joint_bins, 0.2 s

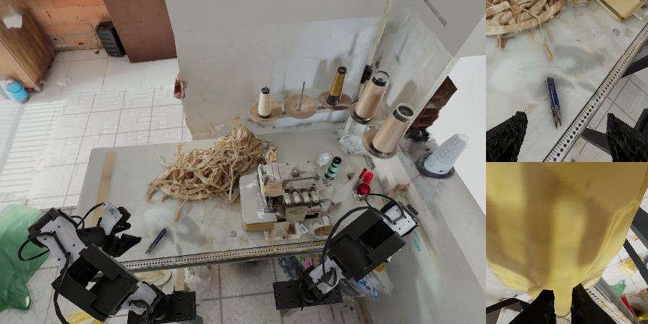R joints -63 94 54 -60 -12 60, 133 -409 43, 10 25 -96, -82 56 6, 12. L joints 48 86 64 -86 39 100, 201 296 161, 29 -61 -74, -76 -62 21, 69. Camera -111 -36 990, 54 -3 -84, -10 -99 -2

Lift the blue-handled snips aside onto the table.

127 129 129 127 127 127 0 127 128 129 128 127 128 190
